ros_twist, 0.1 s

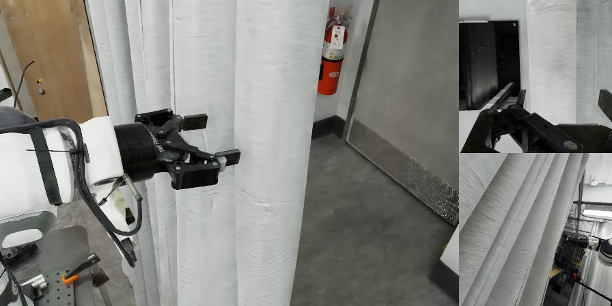R 477 -198 611, 96 18 -20, -18 98 1, 88. Camera 331 -636 962, 26 73 -64, 94 -34 0

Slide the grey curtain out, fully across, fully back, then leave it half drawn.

twist: {linear: {x: -0.007, y: 0.001, z: 0.002}, angular: {x: -0.02, y: -0.03, z: 0.00}}
gripper: {position: 0.088}
